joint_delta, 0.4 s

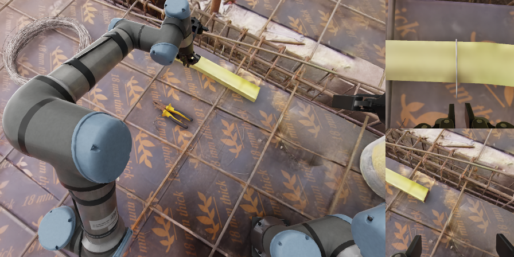R joints -71 -53 -112 -77 80 16, 375 -404 428, 49 0 -87, 1 -100 1, 88. L joints -104 -126 -78 -62 89 7, 673 35 98, 7 -3 -100, -37 -93 0, 16. Camera 141 -62 877, 29 5 -96, 9 -100 -3

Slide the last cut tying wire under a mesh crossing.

L501497501501500505501
